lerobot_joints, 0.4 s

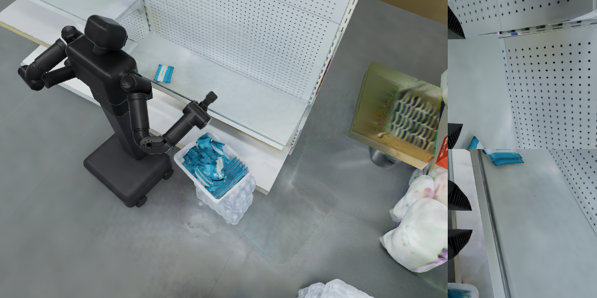R joints 52 -43 -67 -129 -92 79 17, 245 -378 126, 47 53 -71, 12 -83 -55, 23. L joints 72 9 8 -148 7 -1 -3, 263 233 112, 95 -13 -27, -15 -99 -3, 94. Camera -527 -1177 1715, 37 28 -89, 64 -77 2
{"right_j1.pos": 51.6, "right_j2.pos": -42.6, "right_j3.pos": -67.4, "right_j4.pos": -128.9, "right_j5.pos": -92.0, "right_j6.pos": 78.9, "right_j7.pos": 17.3, "right_grip.pos": 25, "left_j1.pos": 71.5, "left_j2.pos": 9.3, "left_j3.pos": 7.9, "left_j4.pos": -148.5, "left_j5.pos": 6.5, "left_j6.pos": -1.5, "left_j7.pos": -3.4, "left_grip.pos": 100}

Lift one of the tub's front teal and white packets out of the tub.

{"right_j1.pos": 67.5, "right_j2.pos": -39.9, "right_j3.pos": -77.1, "right_j4.pos": -128.9, "right_j5.pos": -70.7, "right_j6.pos": 71.2, "right_j7.pos": 31.5, "right_grip.pos": 25, "left_j1.pos": 71.5, "left_j2.pos": 9.3, "left_j3.pos": 7.9, "left_j4.pos": -148.5, "left_j5.pos": 6.5, "left_j6.pos": -1.5, "left_j7.pos": -3.4, "left_grip.pos": 100}
